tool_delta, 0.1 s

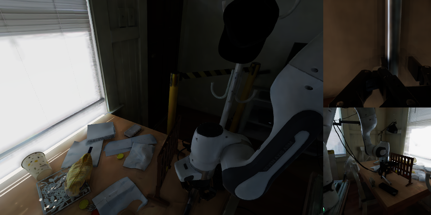R 148 620 340, 2 100 0, 87 -1 -49, 39. Camera 642, 1 53 85, 100 -3 0

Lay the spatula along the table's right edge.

R497491508502499500462
